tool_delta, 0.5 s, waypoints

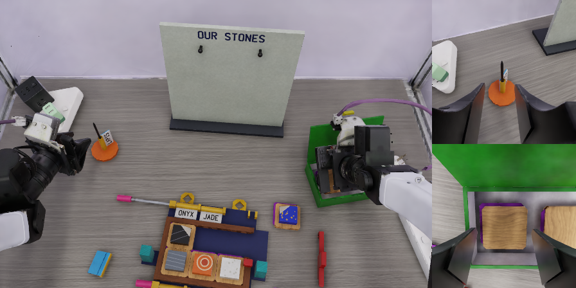R 281 814 432, -12 79 61, 98 1 18, 69. L -299 721 478, 34 11 93, 94 1 -34, 35. Camera 861, 0 84 54, 100 -1 0

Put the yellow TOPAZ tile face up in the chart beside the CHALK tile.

R505501503500502501501 L500500500500500500501
